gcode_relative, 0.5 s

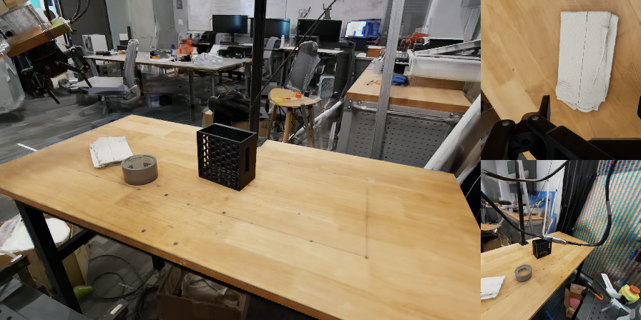R 546 370 192, 33 -20 -92, -79 49 -38, 88. Camera 49 -367 393, 81 38 -45, 44 -90 2

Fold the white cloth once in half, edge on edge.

G91 G1 X-0.1 Y-0.1 Z-0.2 A0.0 B0.0 C-0.2 S88.4
